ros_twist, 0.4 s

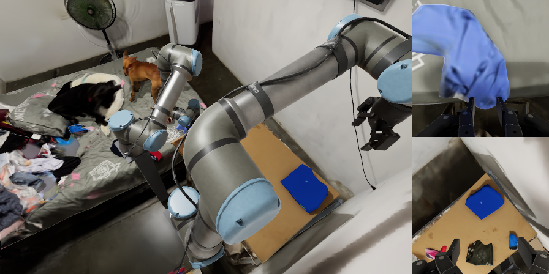R 502 -489 431, 0 1 -100, -72 -69 -1, 87. L 452 299 -337, 0 1 -100, 98 -17 0, 36. Camera -80 -450 939, 36 43 -83, 77 -64 1

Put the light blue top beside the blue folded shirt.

right_twist: {linear: {x: 0.000, y: 0.000, z: 0.000}, angular: {x: 0.00, y: 0.00, z: 0.00}}
right_gripper: {position: 0.088}
left_twist: {linear: {x: -0.002, y: -0.001, z: -0.010}, angular: {x: -0.01, y: 0.00, z: 0.00}}
left_gripper: {position: 0.000}
